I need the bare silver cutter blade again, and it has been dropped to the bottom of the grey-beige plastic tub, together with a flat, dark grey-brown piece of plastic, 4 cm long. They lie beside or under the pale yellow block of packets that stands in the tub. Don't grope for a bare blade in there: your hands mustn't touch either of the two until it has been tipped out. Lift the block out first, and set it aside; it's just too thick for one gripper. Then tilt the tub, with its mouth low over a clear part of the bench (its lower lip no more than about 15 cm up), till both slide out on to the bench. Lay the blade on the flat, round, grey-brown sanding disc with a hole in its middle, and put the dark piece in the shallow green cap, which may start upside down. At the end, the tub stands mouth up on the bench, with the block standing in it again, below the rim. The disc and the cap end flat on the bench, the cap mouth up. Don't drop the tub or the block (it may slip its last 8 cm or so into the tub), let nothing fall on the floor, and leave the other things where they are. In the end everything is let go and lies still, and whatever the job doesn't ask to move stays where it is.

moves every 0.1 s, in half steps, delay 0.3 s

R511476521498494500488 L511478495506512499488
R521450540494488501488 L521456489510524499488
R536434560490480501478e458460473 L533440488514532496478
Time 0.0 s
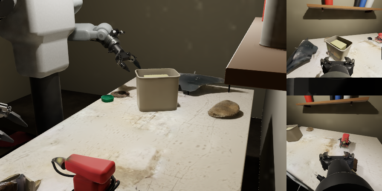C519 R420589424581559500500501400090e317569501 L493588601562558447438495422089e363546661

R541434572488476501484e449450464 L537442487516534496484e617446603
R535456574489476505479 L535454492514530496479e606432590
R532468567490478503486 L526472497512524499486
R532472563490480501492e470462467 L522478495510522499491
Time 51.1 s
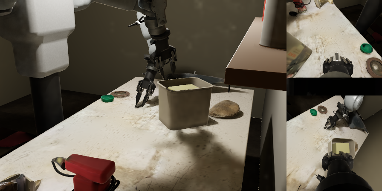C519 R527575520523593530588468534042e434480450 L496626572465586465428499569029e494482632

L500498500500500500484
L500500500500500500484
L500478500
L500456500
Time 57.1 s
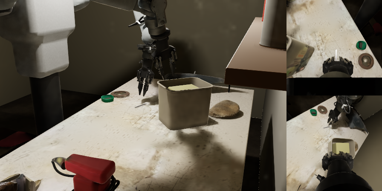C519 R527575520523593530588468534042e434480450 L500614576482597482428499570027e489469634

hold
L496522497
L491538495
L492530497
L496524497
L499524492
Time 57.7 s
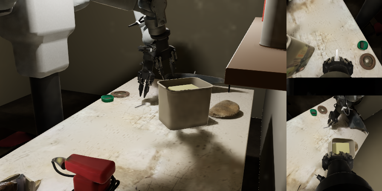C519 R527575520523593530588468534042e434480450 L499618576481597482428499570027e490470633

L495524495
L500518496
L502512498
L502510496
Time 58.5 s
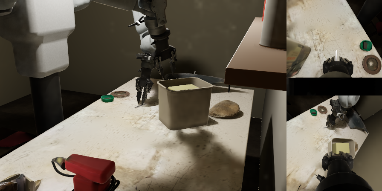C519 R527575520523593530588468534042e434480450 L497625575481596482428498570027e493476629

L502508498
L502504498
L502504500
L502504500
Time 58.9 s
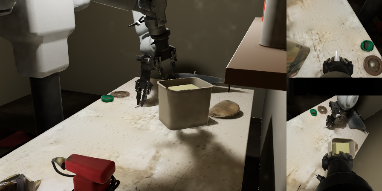C519 R527575520523593530588468534042e434480450 L497626574481596482428499570027e494477629

hold
L500504502
L500504502
L500504502
L500504502
L500504502
L500504502
L500504502
L500504502
L500504502
L500506502
L500508502
L500508502
L500508502
L500508504
L498508504
L498508504
L498508504
L498508504
L498508504
L498508504
L498508504
L498508504
L498508504
L498508504
L498506504502500500492
L498506504502500500492
L499508506502500500485
L497508506502500500489
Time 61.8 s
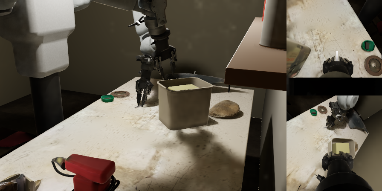C519 R527575520523593530588468534042e434480450 L497626573481596482428499570025e494477628

L495508509502500502490
L495506509502500502495
L495506509502500502492
L493506509502500502493
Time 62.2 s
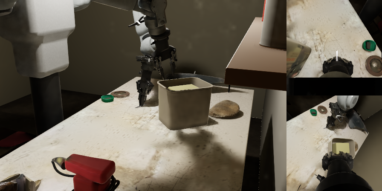C519 R527575520523593530588468534042e434480450 L498627573482597481428500570009e494478628

L493506509502500502493
L493506509502500502493
L493506509
L493484509
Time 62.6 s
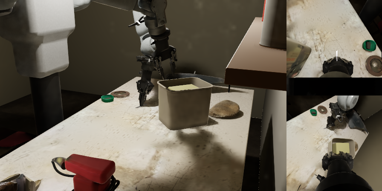C519 R527575520523593530588468534042e434480450 L498627573482597481428500570008e493477629

L493462509
L502432496
L507418491
L505448493
L503480494
L500496496
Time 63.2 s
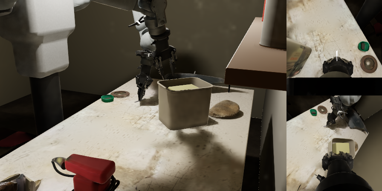C519 R527575520523593530588468534042e434480450 L497616575480597483428497570008e491472631

L503496496
L503496496
L503496496
L503496496
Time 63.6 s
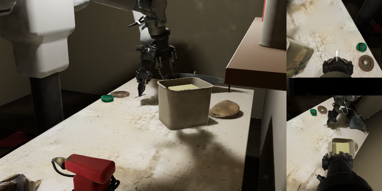C519 R527575520523593530588468534042e434480450 L497614575481597483428498570008e489469632

L502496496
L502498496
hold
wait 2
L498500516502502498493e495494507
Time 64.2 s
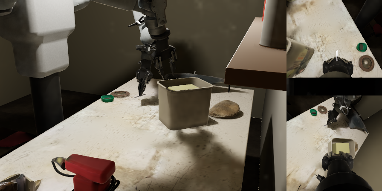C519 R527575520523593530588468534042e434480450 L497614574481597483428498570008e489468634

L491504560503508496493e485484522
L475506612507516493493e471472542
L449506641507520495493e460466555
L416502641504522500493e451464560
L392498624501520506493e449470563
L382496591497518508493e450478556
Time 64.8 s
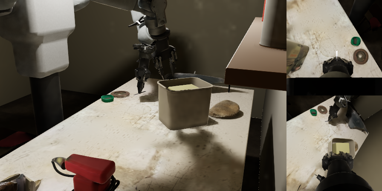C519 R527575520523593530588468534042e434480450 L493615593484598488436499577008e484464640

L396494557493514509493e459486545
L427494527493508509493e473492527
L469498510e489496511
L494500501
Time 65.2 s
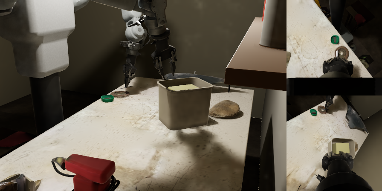C519 R527575520523593530588468534042e434480450 L471614614478597488448498586008e475459651

hold
hold
hold
L498520504
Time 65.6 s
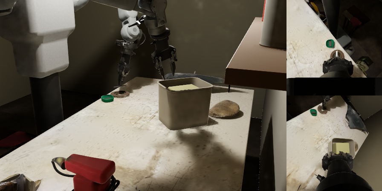C519 R527575520523593530588468534042e434480450 L468614614477596488449499586008e474460653

L499540506
L499542508
L502534504
L502526502
L502520502
L502512502
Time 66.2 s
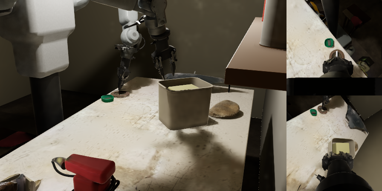C519 R527575520523593530588468534042e434480450 L468621615477596487449499586008e476465654

L504504502
L504502502502500498514
L502502502502500498513
L500500500500500500510
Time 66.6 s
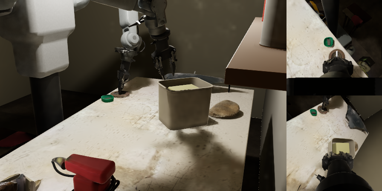C519 R527575520523593530588468534042e434480450 L468624615476596487449499586008e478468654

hold
hold
hold
hold
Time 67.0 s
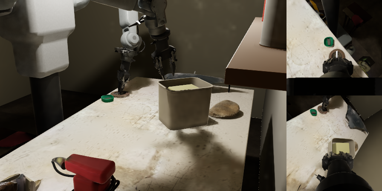C519 R527575520523593530588468534042e434480450 L468624615477597488449499586019e477466654

L502470502
L502438502
L498410498500500500509
L494400499500500500509
L496398498500500500520
L496400500500500500516
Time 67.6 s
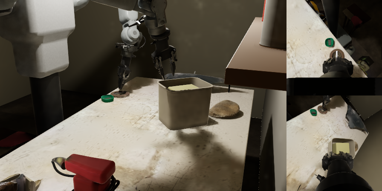C519 R527575520523593530588468534042e434480450 L469613615477597488449499586022e471457653

L498442500500500500510
L498484500
L492500501
L494500499
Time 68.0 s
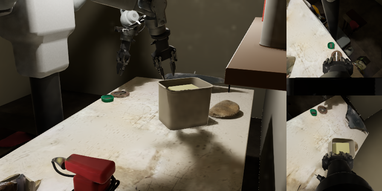C519 R527575520523593530588468534042e434480450 L469595615478597488449499586041e461442650

L494500499
L496500498
hold
hold
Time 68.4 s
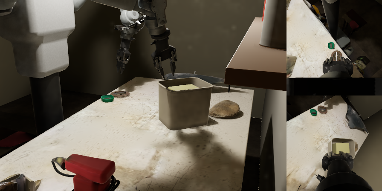C519 R527575520523593530588468534042e434480450 L468595615478597488449499586041e460441649

hold
hold
hold
hold
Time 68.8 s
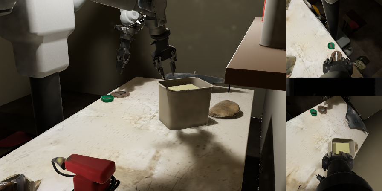C519 R527575520523593530588468534042e434480450 L468595615477597488449499586041e460441649

hold
hold
hold
hold
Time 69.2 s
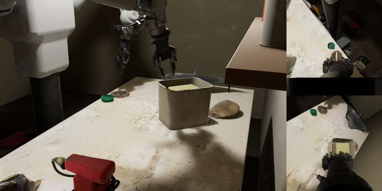C519 R527575520523593530588468534042e434480450 L468595615477597488449499586041e460441649

hold
hold
hold
hold
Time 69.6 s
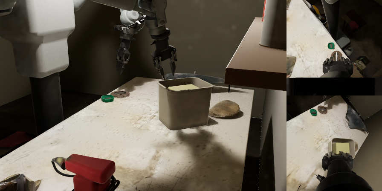C519 R527575520523593530588468534042e434480450 L468595615477597488449499586041e460441649

done
